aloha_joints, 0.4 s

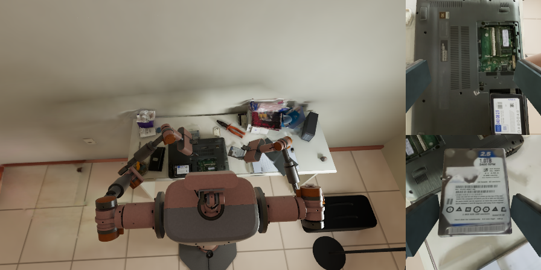R joints 116 -66 -103 -102 56 94 -37, 414 -226 97, 25 52 -82, 90 -44 -1, 66. L joints -124 -85 142 -105 -46 93 21, 434 55 149, -1 -49 -87, -100 -2 2, 78. Camera -156 27 1384, 48 -1 -87, -4 -100 -1
[-2.160, -1.492, 2.486, -1.839, -0.806, 1.623, 0.365, 1.00, 2.031, -1.150, -1.792, -1.785, 0.981, 1.642, -0.640, 0.85]

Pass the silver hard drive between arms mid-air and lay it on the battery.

[-2.140, -1.554, 2.514, -1.792, -0.757, 1.592, 0.367, 1.00, 2.199, -1.343, -1.951, -1.610, 0.983, 1.659, -0.761, 0.33]
